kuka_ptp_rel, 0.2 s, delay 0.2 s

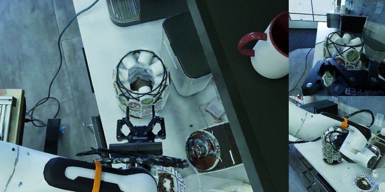R joints -6 25 -7 -101 73 85 47, 617 129 264, -3 97 -22, 100 4 5, 73. Camera 628 -86 1157, 0 27 -96, 100 0 0

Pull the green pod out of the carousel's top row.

PTP_REL {A1 0.26, A2 1.53, A3 0.61, A4 2.32, A5 -0.56, A6 -0.80, A7 0.40}
GRIP(73.2)
